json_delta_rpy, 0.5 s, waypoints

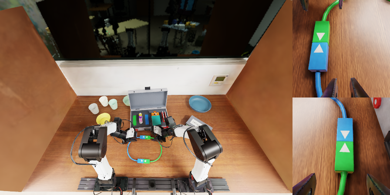R 289 -12 39, 2 77 -64, 100 -2 1, 52. L 264 121 47, -4 -77 -64, -100 5 1, 15. Camera -75 20 878, 68 2 -74, 1 -100 -2

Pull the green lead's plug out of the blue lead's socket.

{"right": {"position": {"x": 4.1, "y": 24.9, "z": -23.5}, "rotation": {"roll": -0.8, "pitch": 0.1, "yaw": -1.8}}, "left": {"position": {"x": -0.1, "y": 0.0, "z": 0.0}, "rotation": {"roll": 0.0, "pitch": -0.1, "yaw": 0.0}}}
